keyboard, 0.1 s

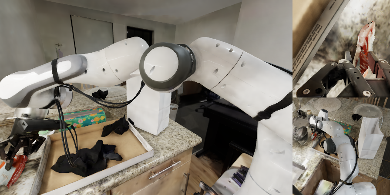R -453 370 332, -18 91 -38, -33 -42 -85, 33. Camera 401, 1 30 95, 100 -4 0

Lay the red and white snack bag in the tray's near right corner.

> a1 e3 x1
